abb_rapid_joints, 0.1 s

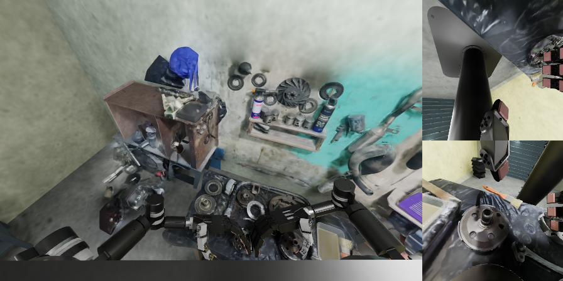R joints 128 -64 -121 -47 -67 -94 114, 287 -324 91, -90 44 5, 21 54 -82, 114, tips -36 85 166, 55 207 224, 55 235 200, 56 252 166. L joints 51 97 132 29 62 60 66, 273 -38 86, -79 -55 26, -19 63 75, 114, tips -31 -93 162, 46 -215 210, 42 -241 185, 39 -258 152. Torso joints 27. Base. Camera 108 -2 929, 71 0 -71, 0 -100 0
T_ROB_R: MoveAbsJ [127.5,-63.6,-121.4,-47.5,-66.6,-93.7,114.2], vmax, fine, tool0;
T_ROB_R: g_MoveTo 114.1;
T_ROB_R: Set_thumb [-35.9,85.4,166.4];
T_ROB_R: Set_index [55.2,206.6,224.1];
T_ROB_R: Set_middle [54.9,234.6,199.9];
T_ROB_R: Set_ring [56.5,251.9,166.2];
T_ROB_L: MoveAbsJ [50.9,97.3,132.5,29.3,61.5,60.1,65.9], vmax, fine, tool0;
T_ROB_L: g_MoveTo 114.2;
T_ROB_L: Set_thumb [-31.5,-93.3,162.0];
T_ROB_L: Set_index [45.9,-215.0,210.0];
T_ROB_L: Set_middle [42.4,-241.4,184.9];
T_ROB_L: Set_ring [38.8,-257.6,151.7];
Set_torso [26.9];
Set_base [0.0,0.0,0.0];

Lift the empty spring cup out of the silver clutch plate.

T_ROB_R: MoveAbsJ [127.6,-63.8,-121.5,-46.9,-66.6,-93.8,113.8], vmax, fine, tool0;
T_ROB_R: g_MoveTo 113.8;
T_ROB_R: Set_thumb [-35.7,85.4,166.5];
T_ROB_R: Set_ring [56.3,252.0,166.3];
T_ROB_L: MoveAbsJ [50.6,97.6,132.5,28.3,61.2,60.5,66.7], vmax, fine, tool0;
T_ROB_L: g_MoveTo 113.7;
T_ROB_L: Set_thumb [-31.4,-93.4,161.9];
T_ROB_L: Set_index [45.8,-214.9,210.0];
T_ROB_L: Set_middle [42.1,-241.3,184.9];
